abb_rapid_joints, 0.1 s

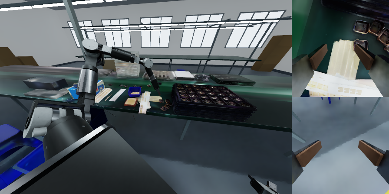R joints 111 -78 -86 -79 18 52 -9, 711 -447 -342, 76 4 -65, 3 -100 -2, 74. L joints -50 58 51 -95 -136 47 10, 691 367 63, 30 -31 -90, -70 -71 0, 56. Torso joints 338. Base. Head 40 33. Camera 114 36 437, 64 54 -55, 64 -77 0
T_ROB_R: MoveAbsJ [111.4,-78.5,-86.4,-78.7,17.8,51.7,-8.8], vmax, fine, tool0;
T_ROB_R: g_MoveTo 74.0;
T_ROB_L: MoveAbsJ [-50.0,58.2,51.4,-94.8,-136.0,47.2,10.2], vmax, fine, tool0;
T_ROB_L: g_MoveTo 56.2;
Set_torso [338.1];
Set_base [0.0,0.0,0.0];
Set_head [40.0,33.0];

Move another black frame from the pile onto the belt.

T_ROB_L: MoveAbsJ [-51.8,60.7,50.8,-99.9,-136.0,44.3,6.6], vmax, fine, tool0;
T_ROB_L: g_MoveTo 54.8;
Set_head [39.8,32.9];
